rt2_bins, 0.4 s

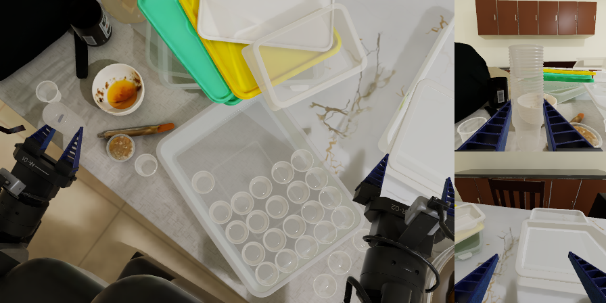R 444 -223 184, 96 14 -26, 15 -99 2, 103. L 222 350 90, 95 -5 30, -5 -100 0, 44. Camera 200 -5 965, 14 8 -99, 51 -86 0

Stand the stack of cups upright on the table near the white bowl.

0 128 128 128 128 128 128 0 128 128 118 128 128 128 157
